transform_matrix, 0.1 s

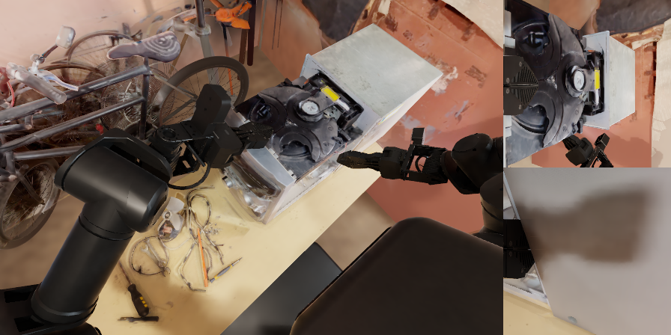R 271 -402 97, 76 34 -55, -55 -13 -83, 0. L 393 -163 335, -2 -84 -54, -100 4 -2, 0. Camera 172 54 816, 33 -26 -91, -62 -78 0
right matrix: 0.355 -0.548 0.757 0.271 -0.930 -0.125 0.345 -0.402 -0.094 -0.827 -0.554 0.097; gripper: 0.000
left matrix: -0.039 -0.999 -0.017 0.393 -0.542 0.036 -0.840 -0.163 0.840 -0.023 -0.542 0.335; gripper: 0.000

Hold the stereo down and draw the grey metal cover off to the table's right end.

right matrix: 0.356 -0.548 0.757 0.271 -0.930 -0.125 0.346 -0.402 -0.095 -0.827 -0.554 0.097
left matrix: -0.013 -1.000 -0.014 0.397 -0.573 0.019 -0.819 -0.155 0.820 -0.003 -0.573 0.318
